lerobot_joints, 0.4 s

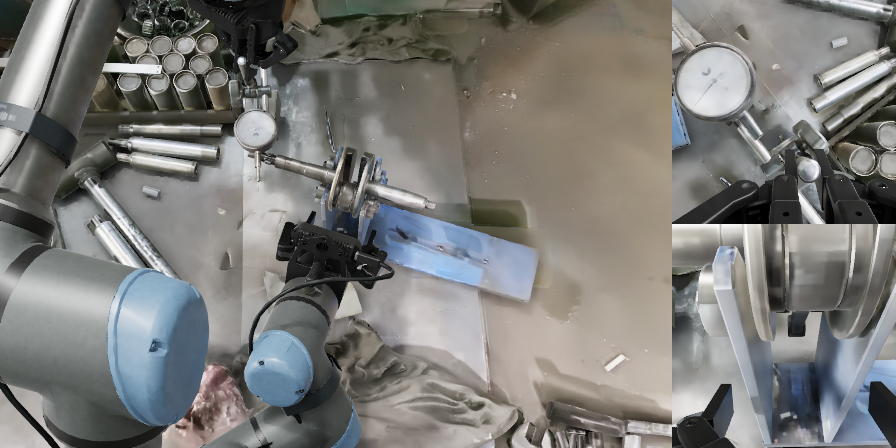R joints -35 -118 -126 16 52 33, 577 64 107, 81 7 -58, 10 -99 1, 88. L joints -80 -130 -47 -110 98 199, 693 265 235, -31 9 -95, 20 98 3, 14. Camera 288 -41 1048, 29 12 -95, 40 -92 1
{"right_j1.pos": -34.7, "right_j2.pos": -118.0, "right_j3.pos": -126.1, "right_j4.pos": 16.0, "right_j5.pos": 51.6, "right_j6.pos": 32.9, "right_grip.pos": 100, "left_j1.pos": -80.3, "left_j2.pos": -130.2, "left_j3.pos": -46.7, "left_j4.pos": -110.0, "left_j5.pos": 97.9, "left_j6.pos": 198.7, "left_grip.pos": 16}

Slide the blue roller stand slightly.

{"right_j1.pos": -35.1, "right_j2.pos": -118.6, "right_j3.pos": -125.6, "right_j4.pos": 16.4, "right_j5.pos": 51.9, "right_j6.pos": 32.5, "right_grip.pos": 100, "left_j1.pos": -80.3, "left_j2.pos": -130.2, "left_j3.pos": -46.7, "left_j4.pos": -110.0, "left_j5.pos": 97.9, "left_j6.pos": 198.7, "left_grip.pos": 0}
